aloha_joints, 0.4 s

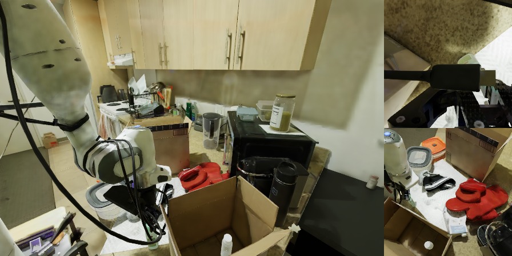R joints 0 5 -14 -161 -24 162 -3, 342 -88 107, -7 -14 -99, -25 96 -12, 23. Camera 187 -458 611, 65 67 -36, 72 -70 0
[0.007, 0.088, -0.239, -2.809, -0.427, 2.829, -0.052, 0.26]

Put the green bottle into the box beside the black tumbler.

[0.014, -0.168, -0.238, -2.812, -0.365, 2.582, -0.180, 0.00]
